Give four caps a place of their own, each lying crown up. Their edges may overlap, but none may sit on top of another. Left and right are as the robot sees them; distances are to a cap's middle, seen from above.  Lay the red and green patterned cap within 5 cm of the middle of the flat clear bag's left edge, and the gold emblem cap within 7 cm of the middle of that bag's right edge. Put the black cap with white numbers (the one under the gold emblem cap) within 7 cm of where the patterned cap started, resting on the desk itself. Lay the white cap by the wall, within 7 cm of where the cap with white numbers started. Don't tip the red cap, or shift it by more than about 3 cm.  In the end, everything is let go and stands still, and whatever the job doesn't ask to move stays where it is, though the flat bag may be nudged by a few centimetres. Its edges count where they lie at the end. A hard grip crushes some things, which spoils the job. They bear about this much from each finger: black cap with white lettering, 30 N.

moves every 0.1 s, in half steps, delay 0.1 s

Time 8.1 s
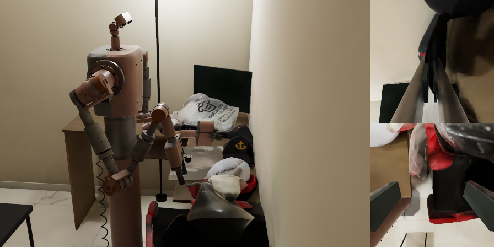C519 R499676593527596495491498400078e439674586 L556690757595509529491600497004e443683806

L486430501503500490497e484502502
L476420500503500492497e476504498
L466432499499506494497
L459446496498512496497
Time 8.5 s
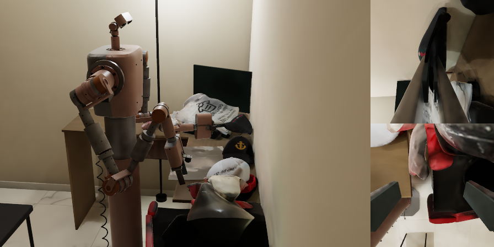C519 R499676593527596495491498400078e439674586 L553675757596502528498600500004e440683807

L455452496500512498497
L454452498500512498497e447504517
L472470499500508498497e458504506
L492494503
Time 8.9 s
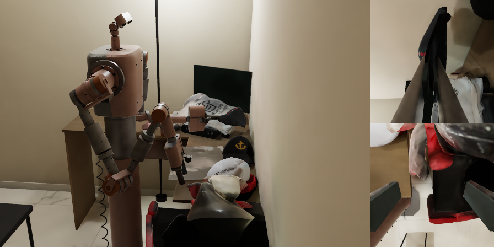C519 R499676593527596495491498400078e439674586 L544666756598500520500600500004e434683812

hold
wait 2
L484512498500502500497e482500506
L443542489500510500497e436500524
L389574477502522502497e386492545
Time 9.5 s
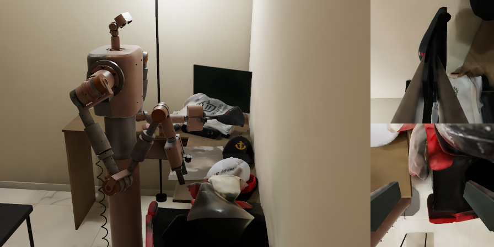C519 R499676593527596495491498400078e439674586 L541667756598499518501600499004e428683813

L346592465503530508497e353478560
L327590458503532512497e349462561
L337574459501530512497e370456553
L389546475499520510497e417466536
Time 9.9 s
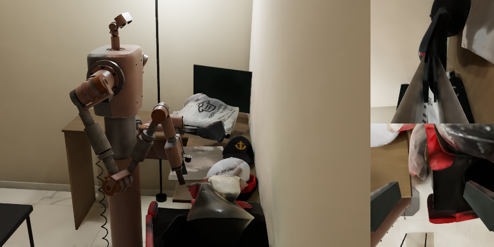C519 R499676593527596495491498400078e439674586 L511684748600504498496600501003e403679823

L451520491500510504497e464484518
L490504499
hold
hold
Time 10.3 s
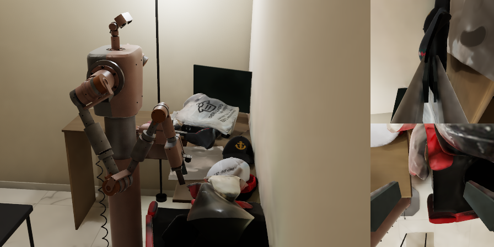C519 R499676593527596495491498400078e438674586 L500688746599507490493600501003e394675828

hold
R503500510508502497500 L500506500500500502497
R508500519513504493500 L500514500
R510500521515506492500 L502518500500500504497e474494482
R508502523517504492500 L502518500e468492479
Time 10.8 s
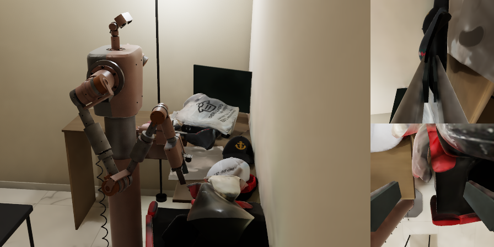C519 R500676594529596500488503401078e438675588 L501689746599508490492600501003e393675827

R508500523517504492500 L502518504500498504497
R508500523517506492500 L502518500
R508500523517504492500e483508514 L500514500501500506540
R508500521517504492500e481508512 L498510500501500512540
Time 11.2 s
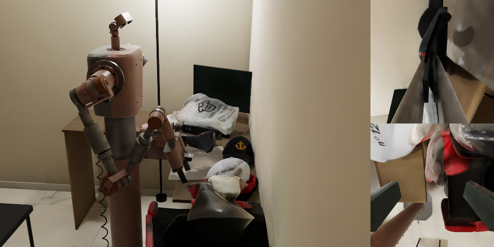C519 R501676598534593509486515402078e436677593 L501692746599510490490600501003e389674825

R508500519515504492500 L500508500501500514540e466490479
R508500521517506492500 L498508500499500512536e463488475
R508500523517506492500 L498510502499498512522
R508500523517504492500 L498510502501498512500
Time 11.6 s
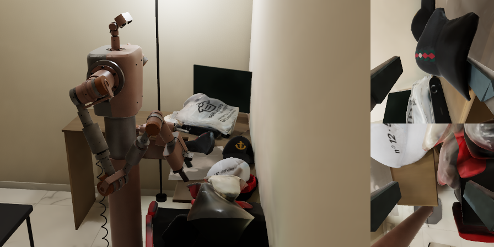C519 R504675604541589521484529406078e432679598 L501695745598519490481598503075e384673821

R508502523517504492500 L498508500499500512500
R508502521517506492500 L498506500499500512500
R508500521517506492500e478506518 L498506500501500512500
R508500523515504492500e477506516 L498506500501500512500
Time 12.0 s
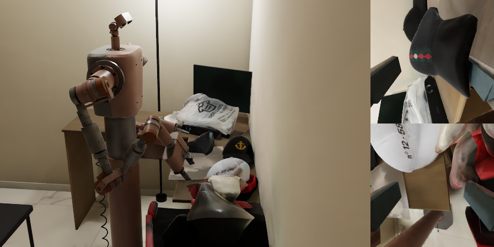C519 R506675608547583530483542411078e428680605 L500696746596528491472596504078e380671819

R508500521515504492500 L490504501499498508500
R508500521518504494500 L484502502
R508500523518504494500 L480502502
R508500523517504492500 L480500502
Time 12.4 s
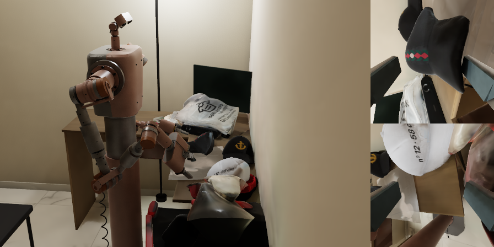C519 R508675613553576538483553417078e423681609 L498697746594532491468595503078e377670817

R508500523517506492500e466506519 L480500502
R508502521517506492500e463504514 L480500502
R506502522517504492500 L480498502
R506500524517504492500 L480496502
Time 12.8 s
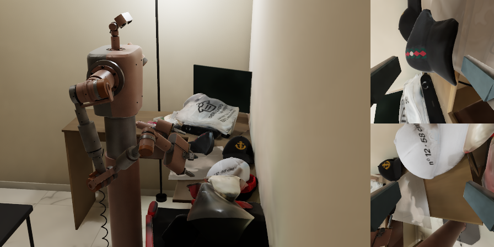C519 R510674618559568545483564425078e418682615 L494697746594532491468595504078e375668819

R514480537515504492500 L480470502499500490500
R521464552518504494500e495500511 L480446502498500482500e481484514
R524456558517504492500e496500502 L482436502498502480500e481484512
R522454560515502490500 L484432504498500480500
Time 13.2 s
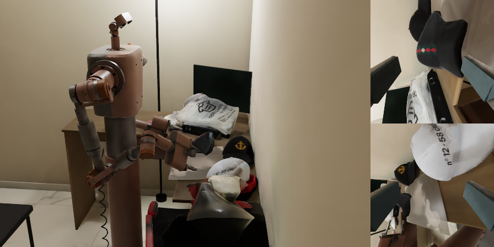C519 R513669627563558551484575435078e415682621 L490689747597524491476597502078e373666821

R524454558515504492500 L504428500498500484500
R524452558515504492500e499500508 L522424498499500486500
R524452558517504490500e491502495 L530422497499500486500
R522454558515502490500 L534420497499500486500e493502469
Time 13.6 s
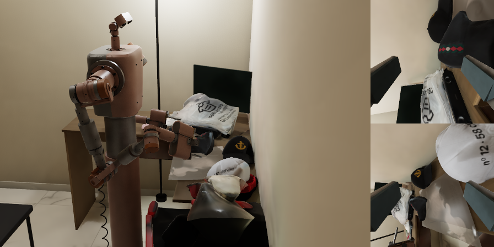C519 R518661637568549555486582444078e416682624 L491676747599514491486599502078e372665822

R522456558515504492500 L534422497497500488500e490502463
R522454560515504492500e497500508 L532420497497498488500
R512472537510502495500e495504488 L520452500497498492500
R501494510 L506486499
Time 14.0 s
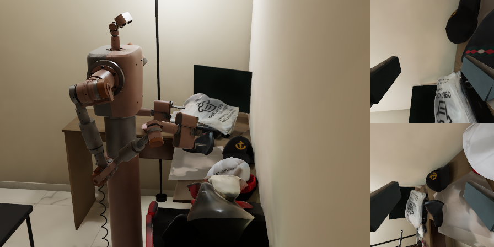C519 R523650650572537558490589456078e416681628 L498659746600504491496600501078e372667815

hold
hold
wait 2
R509502505e502500500
R528512523504498500500e506500497
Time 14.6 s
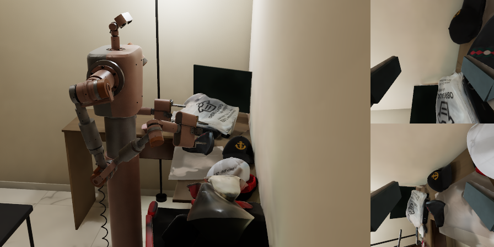C519 R523650651573537558491589456078e416681627 L498658746600503491497600500078e372667815

R553526545506498499500e508500495
R573546567508498501500e512500495
R579566589506496503500e515500492
R578590603502496504500e517500490
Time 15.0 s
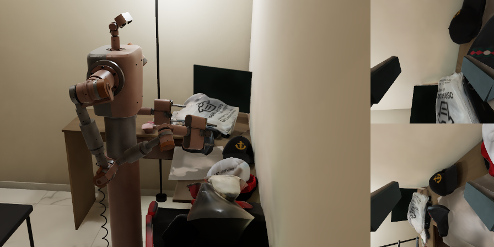C519 R535656661572534560491591460078e417682626 L498658746600503491497600500078e372667815

R571608608e517500490
R556620605494498505500e517500490
R539620591490498505500e519500490
R527612572490500503500e515500490
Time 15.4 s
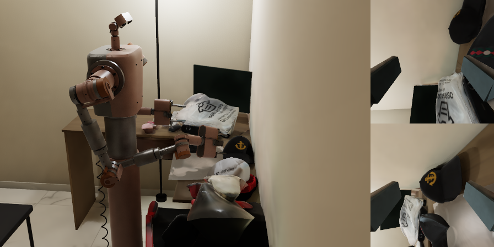C519 R549678682571536560490590458078e420682624 L498658746600503491497600500078e372667815

R515592553492500501500e509500493
R505558532494500501500e506500495
R501522512e504500498
R500504502
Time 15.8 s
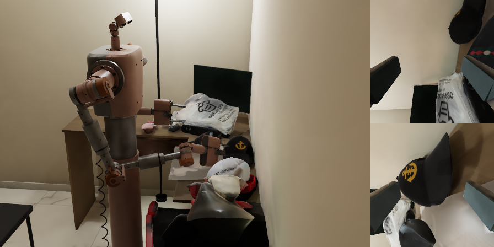C519 R552694691571540558488588454078e422682623 L498658746600503491497600500078e372667815

hold
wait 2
R506506503
R515514507502502498500
R517516510504502496500
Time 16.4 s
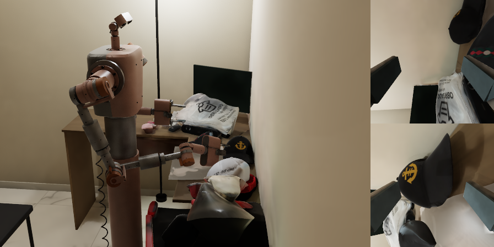C519 R553695691571539558489588454078e423682622 L498658746600503491497600500078e372667815

R515516513e518500476
R515510511e524498474
R515504509
R513494509503500494500
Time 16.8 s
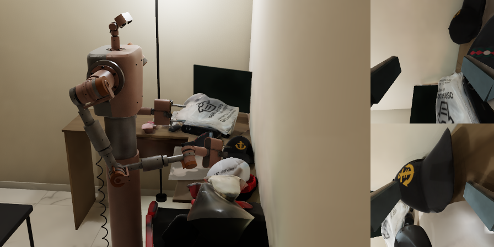C519 R556697694572538558490589455078e426681620 L498658746600503491497600500078e372667815

R511488509509500489500
R505488508507500491500
R502492504506500495500e510500475
R504488504506500495500e511500473
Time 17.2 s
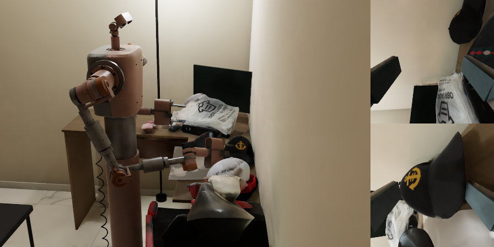C519 R558694695574530560495591460078e427681618 L498658746600503491497600500078e372667815

R504490504503500494500
R509486511505500491500
R512484517507500489500
R514482521509500489500
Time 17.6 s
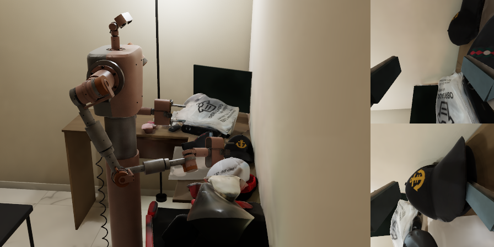C519 R560691697576524560500593463078e430681614 L498658746600503491497600500078e372667815

R514484523509500491500
R516484523509500491500
R516484523509498489500e568476437
R509494513505498493500e551480449
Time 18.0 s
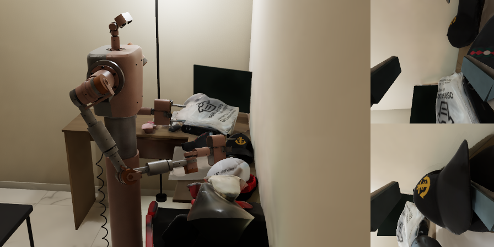C519 R563688701578515561507595469078e435680610 L498658746600503491497600500078e372667815

R500506502
R500502500
hold
hold
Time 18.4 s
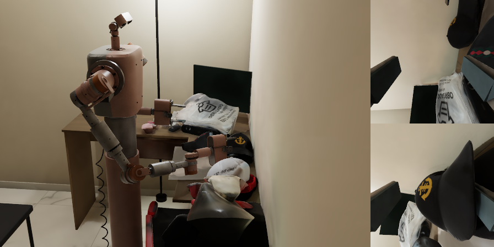C519 R564687702577511562509595471078e442677603 L498658746600503491497600500078e372667815

hold
hold
R500494504500500500460
R503490506502500498460
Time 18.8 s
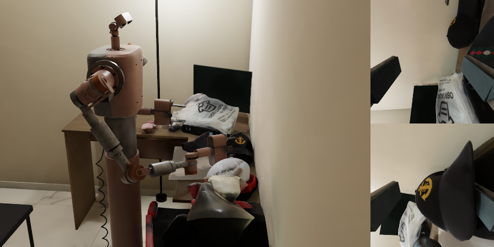C519 R564687702577511562509595471078e442677603 L498658746600503491497600500078e372667815

R503488508502500498460
R503486508502500498460
R503486508502500498473
R503486510502500498493
